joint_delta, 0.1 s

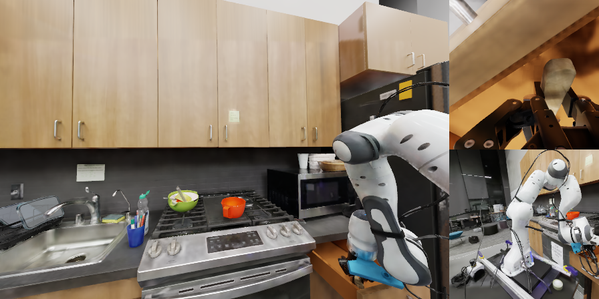R joints -19 41 -33 -141 -46 202 69, 334 -356 43, 14 -27 -95, 90 44 1, 25. Camera 173 474 605, 80 -60 3, -60 -80 -1

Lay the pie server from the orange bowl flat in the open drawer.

R508526494512512510489475
